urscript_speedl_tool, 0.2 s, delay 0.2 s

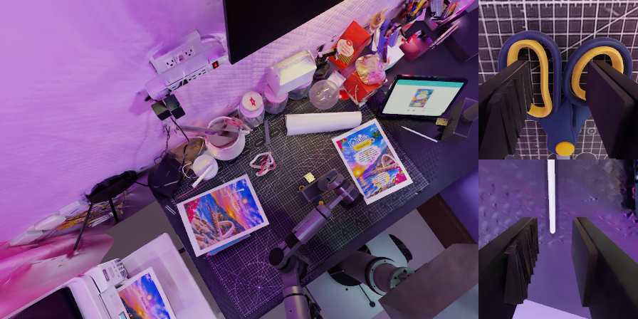R 779 1082 310, 14 99 -7, 43 0 90, 25. L 266 1121 101, -2 100 3, 84 0 55, 38. Camera 1151, -1 98 19, 100 1 0

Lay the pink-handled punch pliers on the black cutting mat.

speedl(in_tool([0.000, 0.000, 0.000, 0.00, 0.00, 0.00]), a=5) # right
rq_move(169) # right
speedl(in_tool([0.178, -0.051, -0.132, -0.03, 0.43, -0.38]), a=5) # left
rq_move(122) # left
